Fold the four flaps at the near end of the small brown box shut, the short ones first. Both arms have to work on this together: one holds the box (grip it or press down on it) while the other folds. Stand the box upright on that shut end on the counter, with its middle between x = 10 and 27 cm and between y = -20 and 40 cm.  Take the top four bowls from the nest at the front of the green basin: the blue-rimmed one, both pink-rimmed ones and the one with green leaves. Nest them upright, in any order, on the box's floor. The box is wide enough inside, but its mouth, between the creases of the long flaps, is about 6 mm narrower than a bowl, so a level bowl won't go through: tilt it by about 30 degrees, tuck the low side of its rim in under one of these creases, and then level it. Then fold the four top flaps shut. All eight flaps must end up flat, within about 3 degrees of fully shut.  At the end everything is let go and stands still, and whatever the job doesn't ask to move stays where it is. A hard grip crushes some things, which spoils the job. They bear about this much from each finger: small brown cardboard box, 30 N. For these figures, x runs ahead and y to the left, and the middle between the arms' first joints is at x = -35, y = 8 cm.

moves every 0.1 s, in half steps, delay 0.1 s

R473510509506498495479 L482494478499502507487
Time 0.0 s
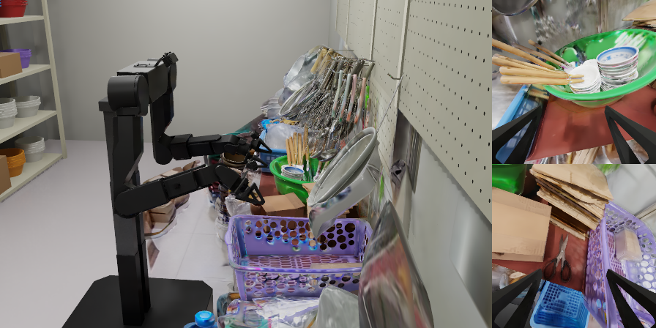C520 R514678635579561492522461411099e402669615 L526677748593536490478530407099e409674780

R448518518512494489479 L461486455498506513487
R428530522514494493490 L453472436496510509493
R443530521515494490479 L449478428493510513486
R461526520515494485479 L450482425494510514486
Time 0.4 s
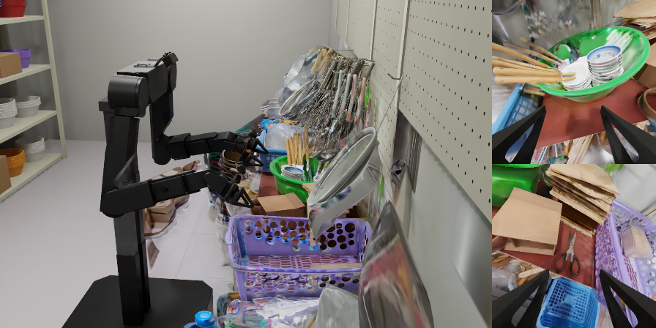C520 R505683639583556500523466409071e391669616 L520676741589545488473529408082e408674778

R466534518515494490491 L455478431492508511493
R493550517516496492480 L464484426493508513484
R520562512516496492479 L472492420495510516484
R531568511515496494490 L480490418493510513493
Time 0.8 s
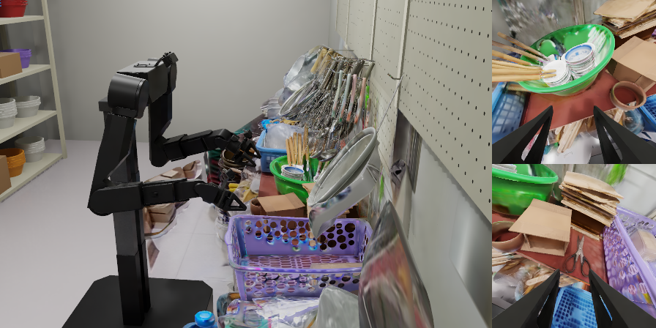C520 R501688643589545510524473407038e384669617 L512675729582555483465523409059e408676772

R549552508515496494480 L500488421492508511486
R564540510517494493480 L510492420493508513486
R570532509514494493491 L514496418495508512493
R565530504514496493495 L515510420496510513487
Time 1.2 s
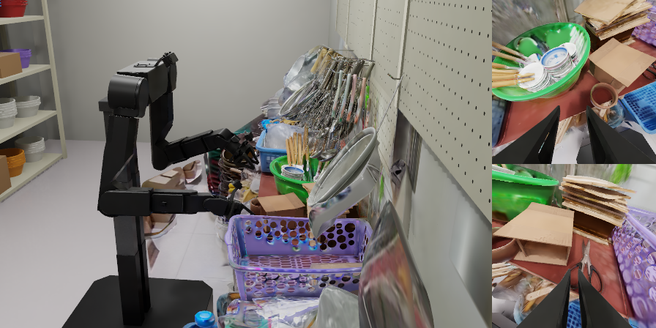C520 R511696644591537518527481406011e391670619 L511674715575562477459517410041e413677763

R560532507518494491494 L515518420495510516487e556498469
R557530506516494492500 L519516425497508515493e561494475
R554528504515496494496 L524520429498510514486
R549522504517496493500 L521526437495508516486
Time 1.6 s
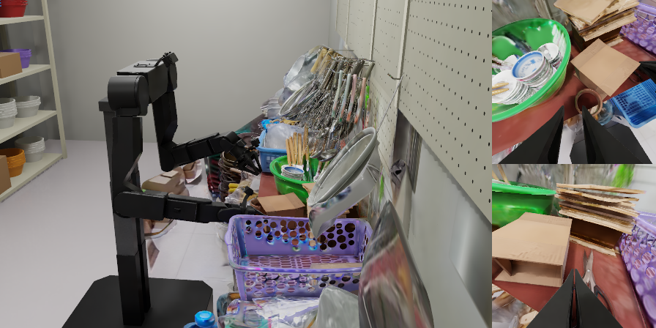C520 R523699645593526526530488405001e403671619 L515677701567568472453511413024e424677757

R542522507513496495500 L520524442497508515493e551490480
R529520503508498498500 L513516460499506512500e546490498
R523516506510496497500 L517514476501506506486
R523512509509496495500 L515522490500504509486
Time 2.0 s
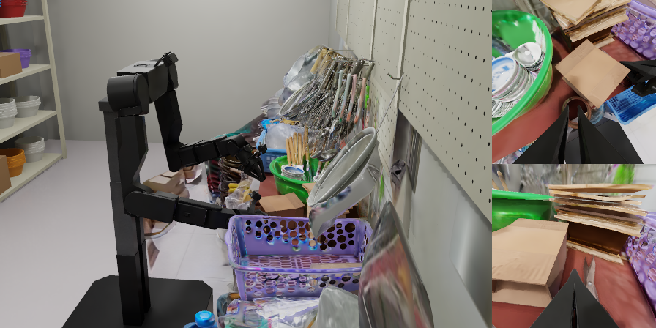C520 R529701645593519530532494406000e411671619 L518680691560573467448504414007e432675753

R525510505507498496500 L516526496502504508500
R522508507508498498500 L515518494501502506500e533490516
R517510507506498499500 L515514499501500506500e533490521
R517506507505498497500 L513514500504506503500
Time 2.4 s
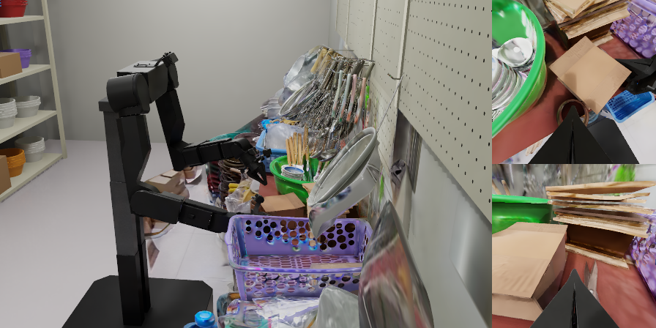C520 R533702646593514533534497406000e416670619 L521684689556576466447501415000e436674754

R517506507505498497500 L510514497
R517506507506498499500 L507514496503502505500
R513506507 L507510496e524492512
R508504507 L507502496e522492511
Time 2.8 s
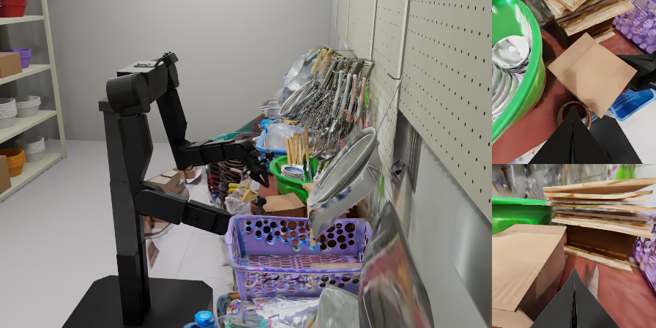C520 R535703646593512534535498406000e419669619 L522686689553577465446500416000e440673755

R505500506 L504502503
R505500506 L503506505
R505498506 L500506504
R505498506 L501504506
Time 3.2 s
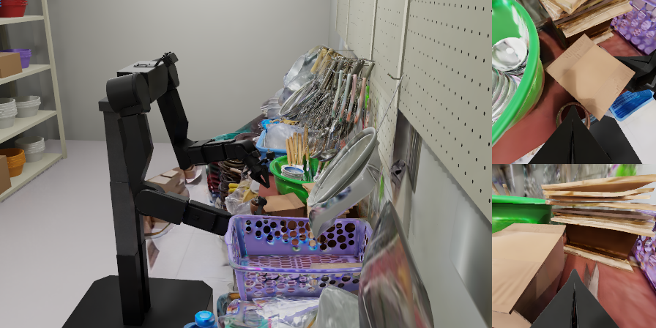C520 R536703646593512534535499406000e419669619 L523686688553577465445500416000e442672756

R504498507 L502502504
R502500504
hold
hold
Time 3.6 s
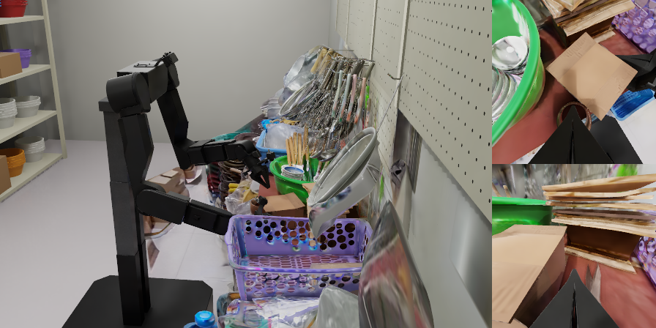C520 R536703647593512535535500406000e420669620 L523687688553578466445500416000e442672756

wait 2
R505500506 L498522501
R511500512 L496546500
R515498519 L488568504
R513500520 L481576503503502505500
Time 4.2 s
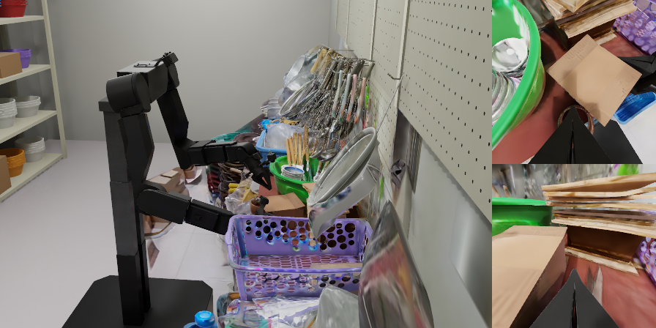C520 R538703648593511535535500406000e421669620 L525689688555576465446501416000e442672757

R501502529 L481558485502502508500
R492504536 L491532469503500505500
R489502531 L494508467e514496488
R491498521 L491498466e511496492
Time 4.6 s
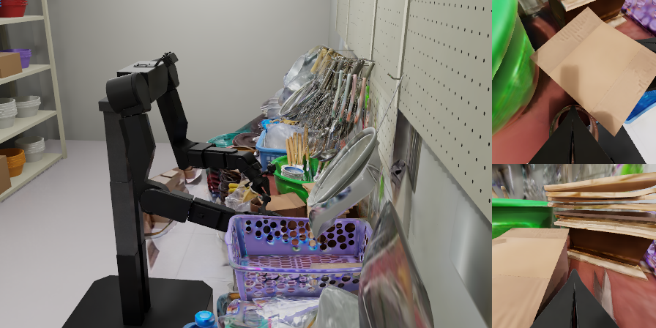C520 R539702651594511533533500406000e423670623 L524699688553578467446501416000e441672757

R494498519 L497492481
R495498521 L495492482
R481492516 L491488482
R471484513 L487482480
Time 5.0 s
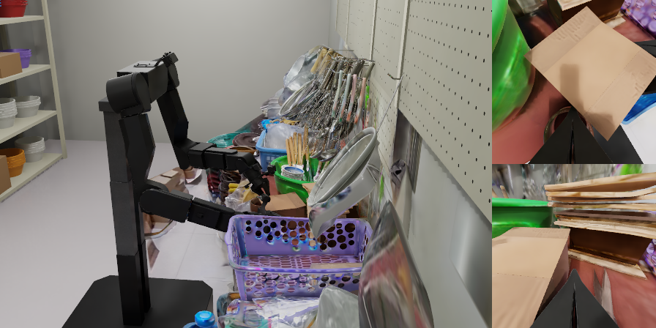C520 R539702651594512533533500406000e422670623 L524699687553578468447501415000e442672756

R463486506 L482484478
R460492496 L478482475
R459494490 L474484471495504498500e498500501
R459494486 L471486470496504500500e498500501
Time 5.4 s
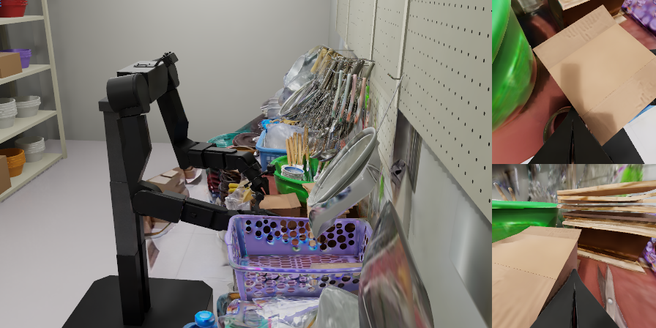C520 R532701653593512534534500406000e415671623 L523698687553579469447501415000e442672757

R458492488 L471492475497506499500
R458490493 L475490479
R459490494 L471492479
R458490493 L467496476
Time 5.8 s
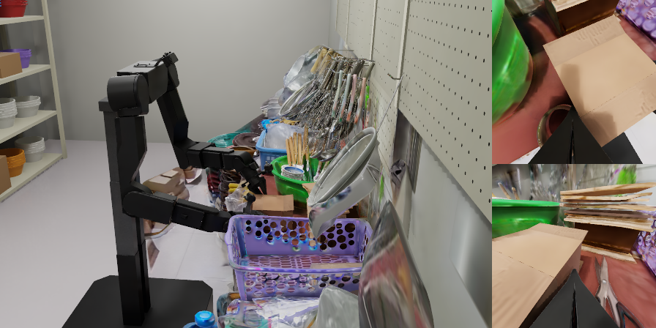C520 R525702650593512533534500406000e407672621 L520697685553579468447501415000e442672757

R460488492 L469498475
R458488493 L469500475e496502500
R465492493 L472504476e498500501
R471498497 L477508478498506501500
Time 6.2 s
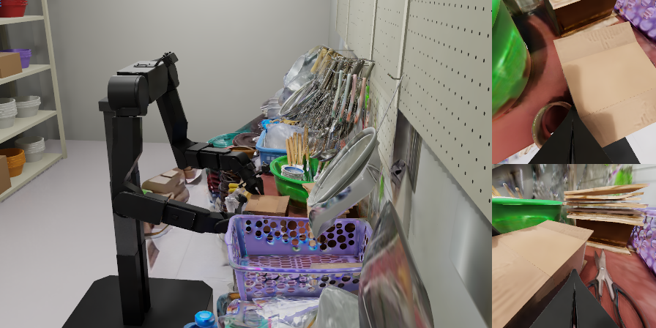C520 R517702649594513533533500406000e401672620 L517698684554578468447501415000e441672758

R485498501 L485504485
R491498500 L485502485
R494498501 L485500485
R494498501 L485502485
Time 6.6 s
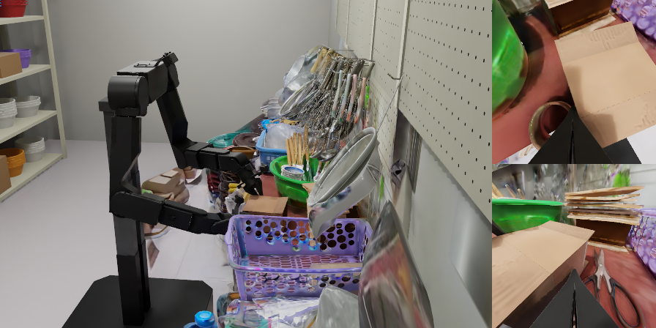C520 R516703649594512533533500406000e399671620 L517698684554578468447501415000e441672759

R493498490 L488496502498506501500
R492498480 L490492519499508503500
R492500475 L492462515502518504500
R494502467 L497436508505524504500
R494502463 L514428506503520496500
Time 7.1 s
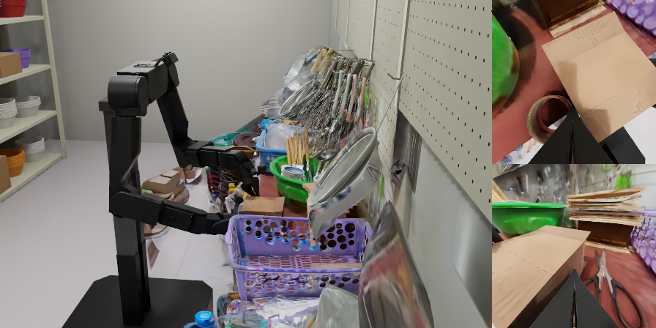C520 R515702649593510536536501407000e398671619 L513696684544582463438499422000e443671762

R476504467497510499500 L528444490502520495500
R461504473497516499500 L520478483505522502500
R451504485498516501500 L523490484505518502500
R475494495499508498500 L519500497505508502500
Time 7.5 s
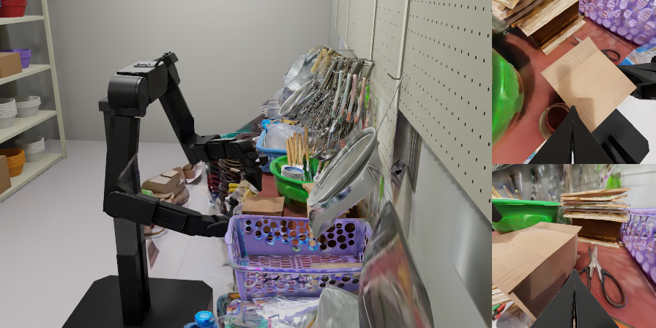C520 R510703644595511529529500404000e393671619 L515686680538581456425500434000e452667763

R486486498500506496500 L512506498505506502500
R486488490498510496500 L509506491504510503500
R481492494498510496500 L515502490504508503500
R478500498499506498500 L516498492504506503500
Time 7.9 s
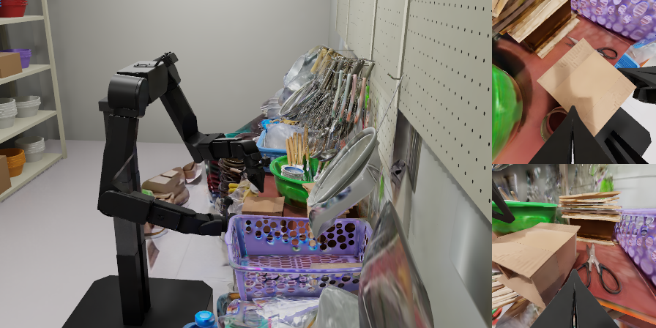C520 R507703645597510524524500403000e388671622 L517687678534583456420500440000e457665763

R482496491499506498500 L513500491502506504500e529482499
R485492488497508499500 L511500487501508502500e529482499
R482492491499508498500 L513500491504508500500
R487494496 L512502501
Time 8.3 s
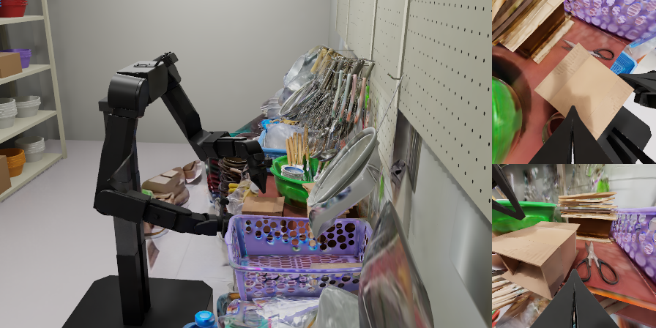C520 R503703645597510520520501402000e385671624 L519686675529584455416500445000e461662762

R494496492 L507502501
R498494488
R499494489
R499494489
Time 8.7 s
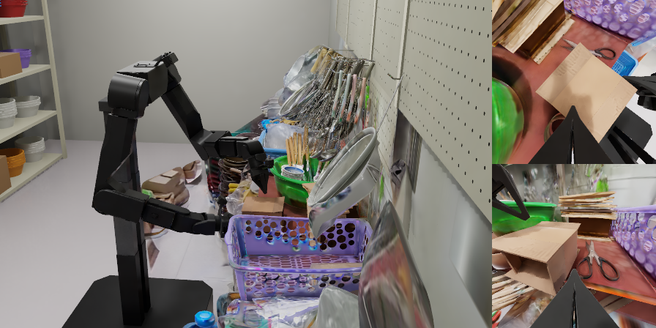C520 R502703645598509519519501402000e383671625 L520687675529585455416500446000e463661762

R498496492
R497498495 L503498501
R497500495
hold
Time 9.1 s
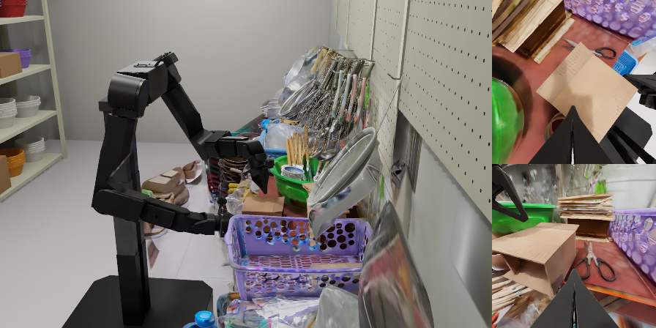C520 R502702644598509519519501402000e383671625 L520687675529585456416500446000e463661762

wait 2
R497504506 L498514501
R491506514 L496528502
R490510519 L493540504
R488508524 L490546507
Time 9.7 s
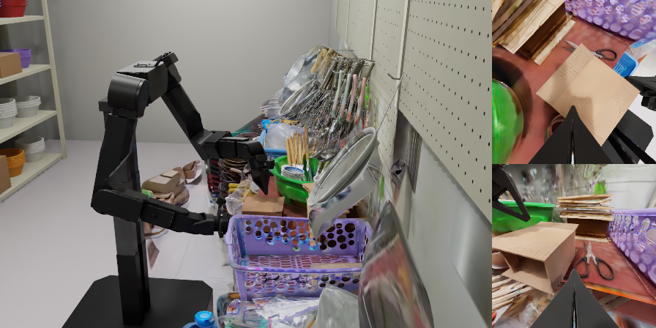C520 R501703644598509518518499402000e382671626 L521688675530584455416500446000e463661762

R499506541 L487538505
R506504555 L485528506
R516500561 L488516504
R520498560 L489516506
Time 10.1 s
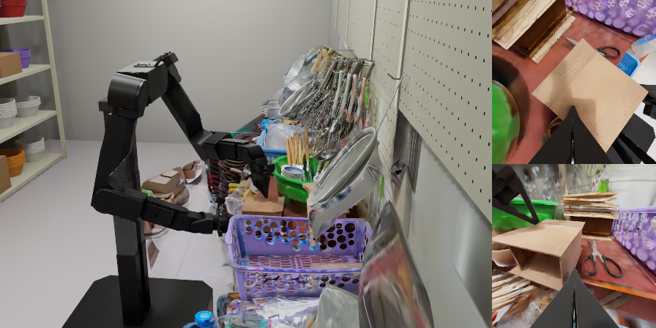C520 R500704650598509518518499402000e382672629 L521691675530584455416500445000e462661762

R536496540 L489516506
R549496524 L488516504
R518502534 L488516504
R475510556 L488516504
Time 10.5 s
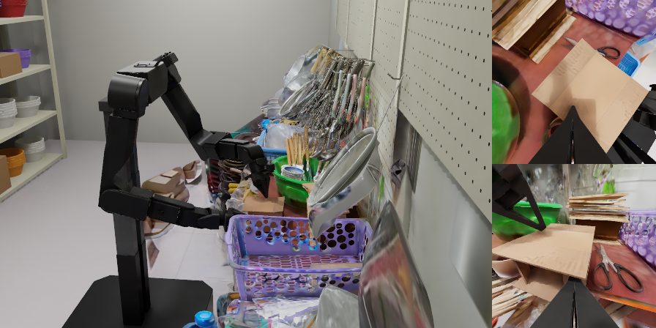C520 R506702655598508517517499402000e385674633 L521691675530584455416501445000e462661762

R451514575 L488514504
R459508582 L488514504
R478498579 L488514504
R486494577 L488514504
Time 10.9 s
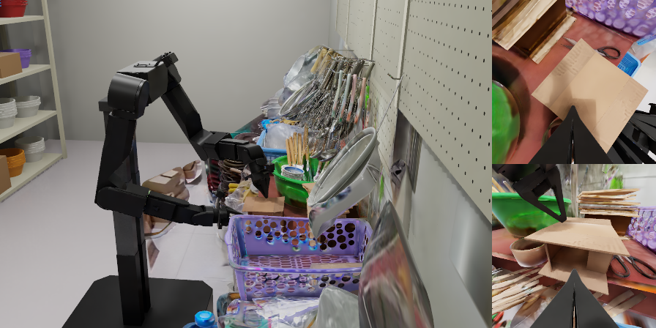C520 R499705667598510517518499402000e381675640 L521691675530584455416501445000e462661762

R507492578 L488514504
R521500575 L490514503
R540502542 L488514504
R553506506e557508484 L488514504
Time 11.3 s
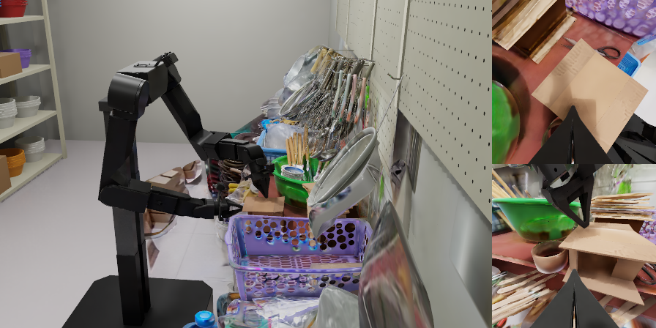C520 R500703679598508518518500402000e383676647 L521691675530584455416501445000e462661762

R557504479e559506467 L488514504
R549510477 L490514503
R500516470 L490514503
R457516469 L490514503
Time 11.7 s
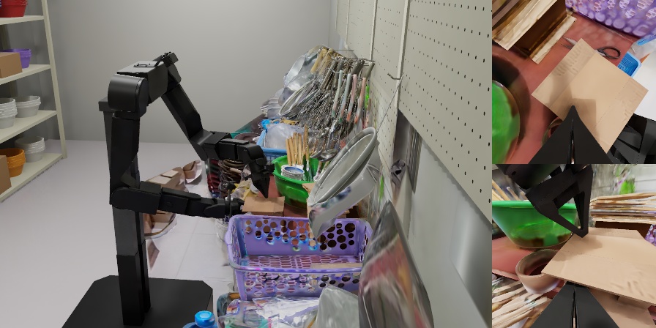C520 R509702678598507518518500402000e390677645 L521691675530584454416501445000e462661762

R435516462 L488514504
R435522457 L488514504
R448522457 L488514504
R460524458 L488514504
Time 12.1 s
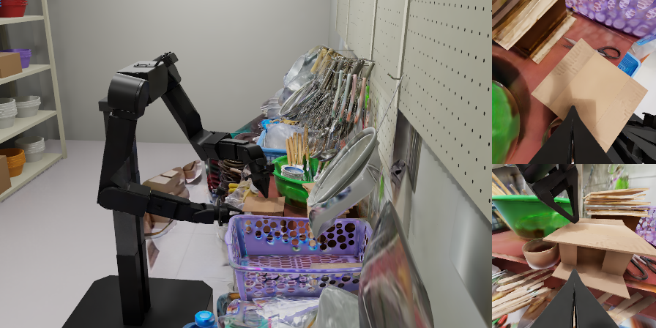C520 R498706671598508519519500402000e382675640 L521691675530584454416501445000e462661762

R475518474 L488514504
R490526480 L488514504
R499530480 L488514504
R498544474 L488514504
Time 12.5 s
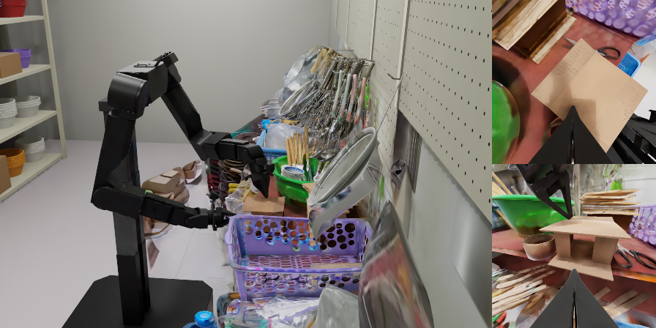C520 R494708667598507519519500402000e379674637 L521691675530584454416501445000e462661762

R500540475 L488514504
R505530479 L488514504
R504526482 L488514504
R504524482 L490514503
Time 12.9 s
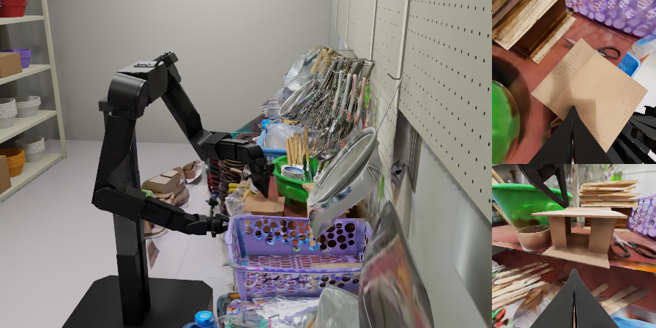C520 R493714665598508519519500402000e380674636 L521691675530584454416501445000e462661762

R502524483 L488514504
R502522483 L488514504
R502522483 L488514504
R503516485 L488514504
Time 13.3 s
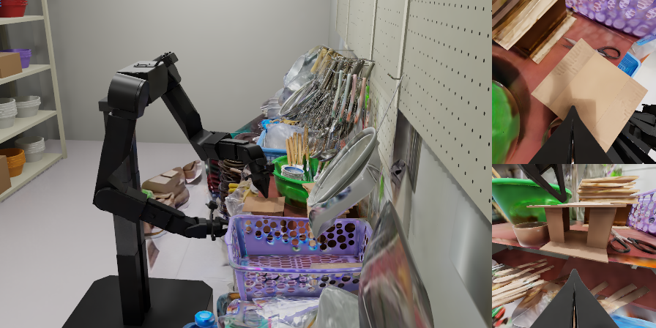C520 R493716664598508519519500402000e381674636 L521691675530584454416501445000e462661762

R504512487 L488514504
R505508488 L488514504
R505508488 L488514504
R503508489 L488514504
R503508489 L488514504
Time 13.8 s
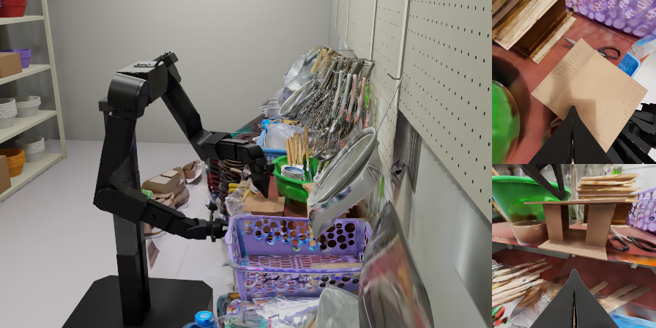C520 R493717663598508519519501402000e381674635 L521691675530584454416501445000e462661762

R503506492 L488514504
R503502496 L488514504
L488514504
L488514504
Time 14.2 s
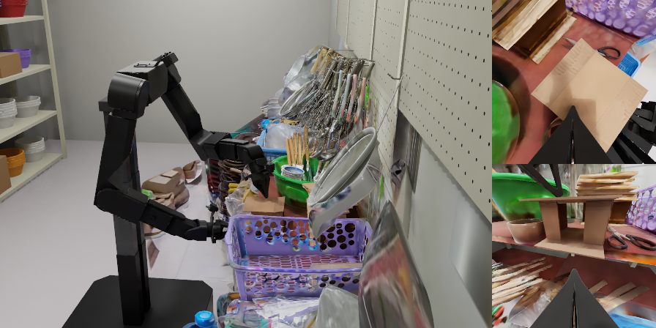C520 R493718662598509518518500402000e383674634 L521691675530584454416501445000e462661762

L488514504
R518502495 L488514504
R537502492 L488514504
R550500488 L488514504
R550500488 L488514504
R526486493 L488514504
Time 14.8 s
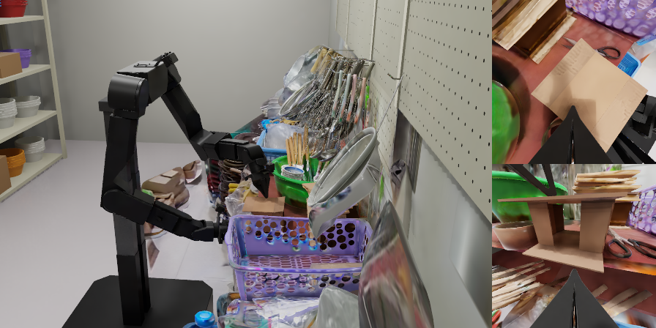C520 R501718660598508519519501402000e388675634 L521691675530584454416501445000e462661762

R505466497 L488514504
R504448503 L488514504
R508444507 L488514504
R527454513 L488514504
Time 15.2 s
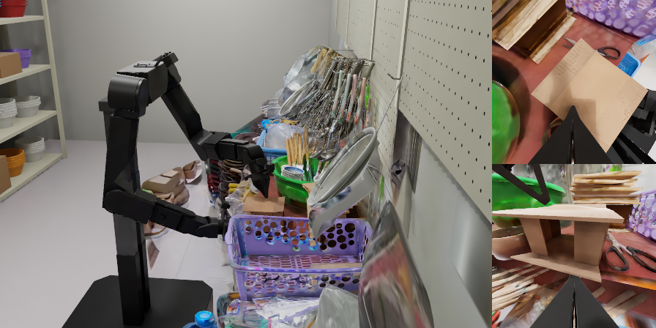C520 R504713659598511518518500402000e389675633 L521691675530584454416501445000e462661762

R538464516 L488514504
R504466516499506512514 L488514504
R467460515497514524509 L488514504
R439446521501516524514 L488514504
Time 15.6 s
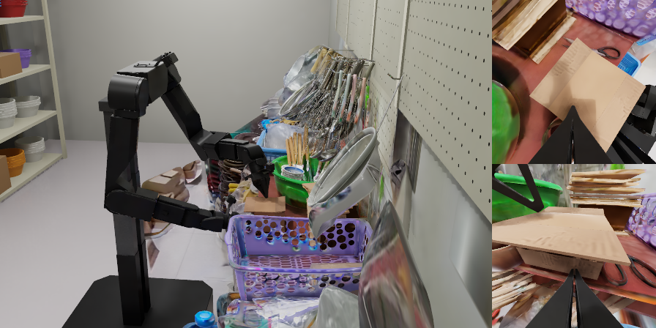C520 R507709658597520514515498401006e389675634 L521691675530584454416501445000e462661762

R435448527502514526507 L490514503
R461434516500514522513 L490514503
R479426511500514522509 L490514503
R492422506501514524512 L490514503
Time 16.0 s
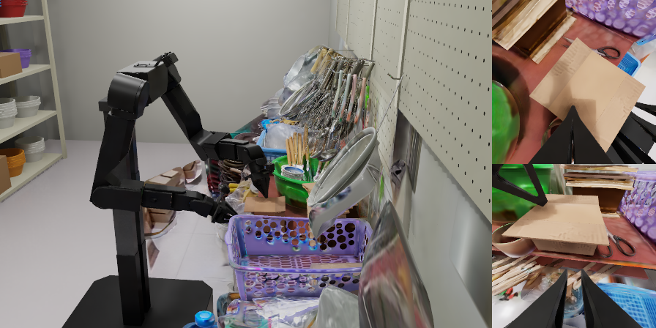C520 R495705659589545503504499400022e378674640 L521691675530584454416501445000e462661762

R501418506504514525508 L490514503
R515418503503514523512 L490514503
R530414500503514519508 L490514503
R552440500503508505500e573514502 L490514503
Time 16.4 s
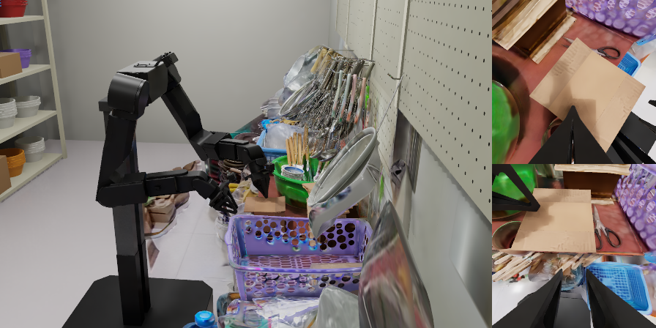C520 R493695658574567495495498400037e382675644 L521691675530584454416501445000e462661762

R568470501503502494500e571508485 L490514503
R539520506 L490514503
R506558503 L490514503
R492572506499500507500 L490514503
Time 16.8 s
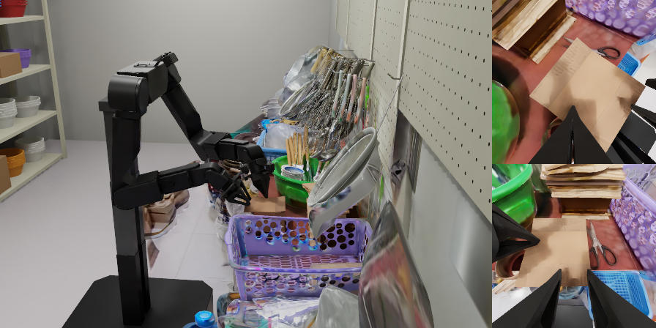C520 R505690658576564494493500400039e394677644 L521691675530584454416501445000e462661762

R497568508499500507500 L490514503
R516552510e521500489 L490514503
R529542512e535502489 L490514503
R521526523498496501510 L490514503
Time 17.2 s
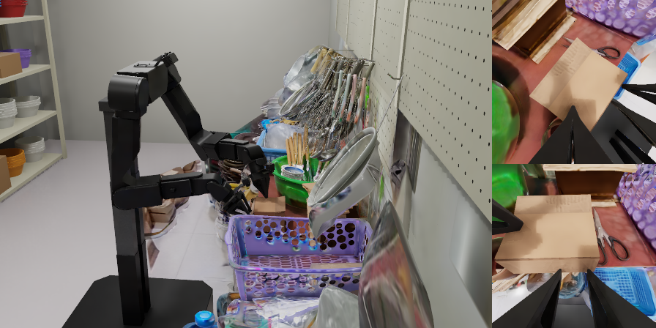C520 R506701658574567494492500400039e394677644 L521691675530584454416501445000e462661762

R501522533501500502510 L490514503
R487530548502498504515 L485488510505500509514
R485536562502496504512 L478464518508496511511
R503528548504496503507e515502512 L486442521505494509519
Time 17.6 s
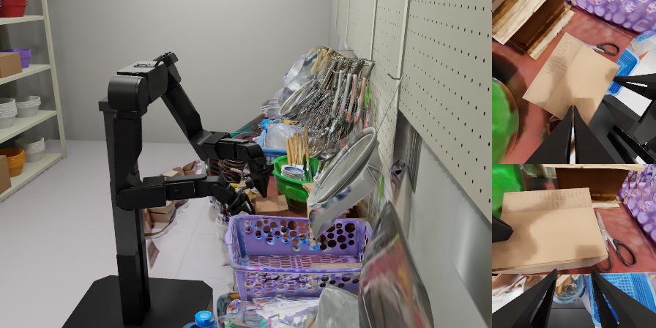C520 R508704660575566492491498400055e398677644 L518691677526587458417499445006e462661762

R522516525e534500496 L496424518501494506512
R538508507 L512414528499492503519
R547498496 L515416537499492503513e538468534
R543504496 L525422552503492501518e547456552
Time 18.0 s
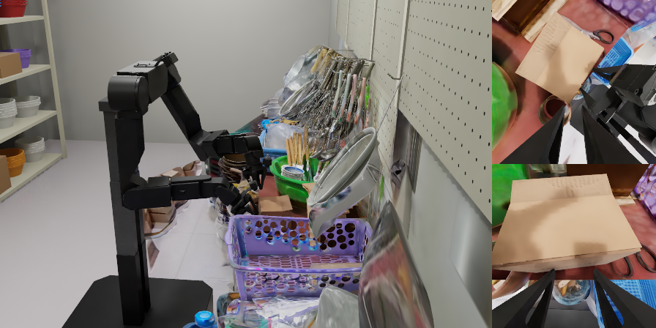C520 R513707665574567495493500400059e403677645 L512685682516592464420491441029e462661764

R541508492 L534430566507494496513
R506482499e516498487 L523442553502494499517
R472456508e486500487 L520448546504496498512e555430566
R464444517 L522452543504498495507e550430557
